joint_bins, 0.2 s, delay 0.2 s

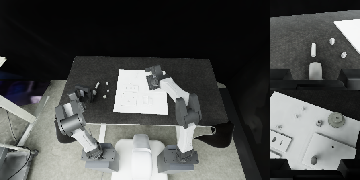R joints 20 114 87 -30 0 0, 442 -91 74, 51 18 -84, 34 -94 0, 34. L joints 27 103 40 26 36 23, 394 355 20, 84 -23 -48, -25 -97 2, 33. Camera -122 18 969, 52 2 -85, 3 -100 -1

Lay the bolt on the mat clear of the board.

128 132 127 132 128 128 123 128 128 128 128 128 128 160
